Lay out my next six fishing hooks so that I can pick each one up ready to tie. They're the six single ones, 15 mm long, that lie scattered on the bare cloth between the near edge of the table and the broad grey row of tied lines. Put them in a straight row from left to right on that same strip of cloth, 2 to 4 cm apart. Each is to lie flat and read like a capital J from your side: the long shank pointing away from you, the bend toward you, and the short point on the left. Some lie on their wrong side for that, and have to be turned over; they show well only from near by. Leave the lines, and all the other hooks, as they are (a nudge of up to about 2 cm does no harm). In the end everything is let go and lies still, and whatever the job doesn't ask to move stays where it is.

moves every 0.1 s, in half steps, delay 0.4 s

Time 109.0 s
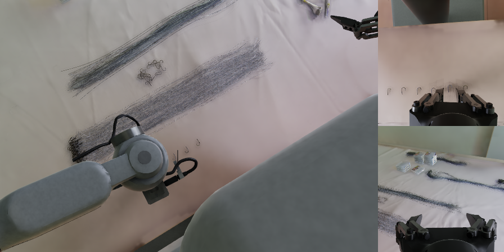C579 R575717357436558550561499579090e610700233 L478772276500600500412500453026e403672236

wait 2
L500488500
L500476500
L480468495495486497514
L460466488490474494514e467458476
L438474487490472494511e460450461
L434484487492478493500
L432492481492480493500
L433486484494480494500
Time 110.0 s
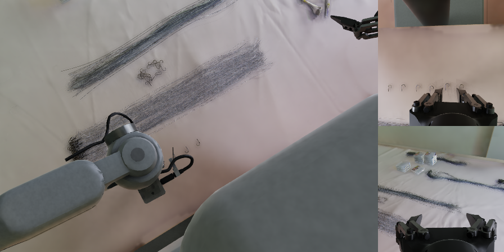C579 R575717357436558550561499579090e610700233 L474767274503600496417500444037e400668233

L430482485494478494500
L430478485494478494500
L430480485494478494500
L430480485494478494500
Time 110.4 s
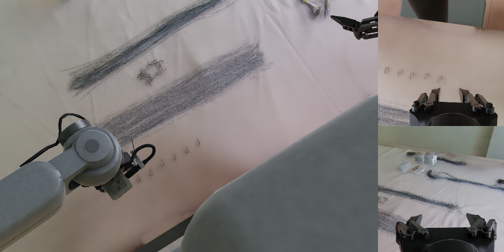C579 R575717357436558550561499579090e610700233 L461764271509599491426501433040e393660222

L428480484494478494500
L429480486495478493500
L429480486495478493500
L427482485494478494500
